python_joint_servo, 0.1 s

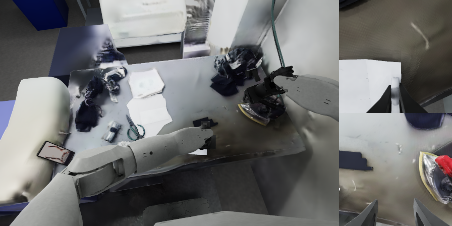R joints -31 -68 53 101 -92 -54 -27, 546 -377 244, 29 6 -95, 24 -97 1, 44. L joints 42 11 -92 -73 115 27 -48, 416 -181 30, 6 -26 -96, -27 -93 23, 9. Torso joints -81. Base. Head -8 61. Camera 170 50 886, 48 -7 -88, -14 -99 0
right.servo_j([-0.537, -1.185, 0.920, 1.770, -1.612, -0.951, -0.468])
right.gripper.move(0.044)
left.servo_j([0.738, 0.196, -1.607, -1.282, 2.011, 0.469, -0.837])
left.gripper.move(0.009)
torso.move(-0.081)
base.move(0.000, 0.000, 0.000)
head.move(-0.147, 1.059)

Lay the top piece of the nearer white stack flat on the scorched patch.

right.gripper.move(0.045)
left.servo_j([0.734, 0.168, -1.615, -1.245, 2.002, 0.463, -0.845])
left.gripper.move(0.000)
